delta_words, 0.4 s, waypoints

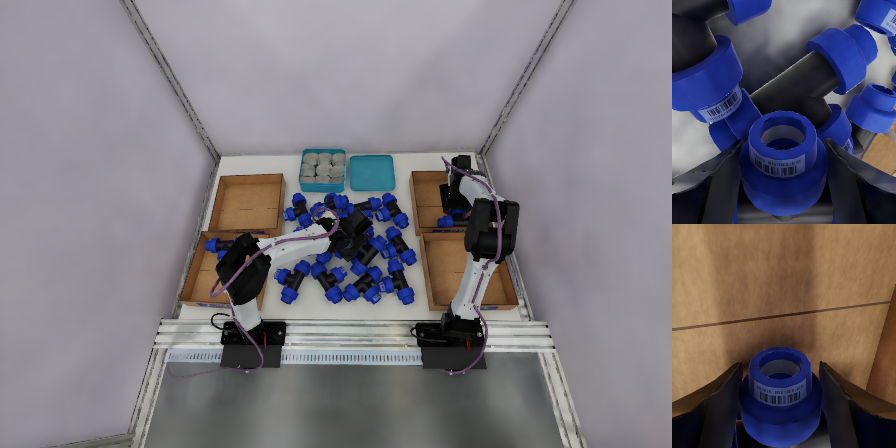R 402 954 589, 25 93 29, 97 -25 -2, 55. L 31 902 427, 14 88 45, 66 -42 62, 55. Camera 981, -4 87 49, 100 5 0

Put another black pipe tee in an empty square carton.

R left 3 up 10 near 3 tipnear 1 open 15 L left 2 up 12 near 2 tipaway 0 close 41
